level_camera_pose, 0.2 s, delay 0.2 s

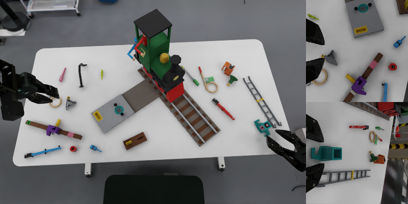R 483 816 196, -40 50 77, 89 -1 46, 45. L -397 703 313, 24 96 11, -90 27 -33, 29. Camera 856, -1 92 39, 100 1 0
R621704299460550577589499546045 L401676328524596511410527467029

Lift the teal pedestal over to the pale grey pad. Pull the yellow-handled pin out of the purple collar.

R621704299460551577589499546045 L396678322514599505401514493027
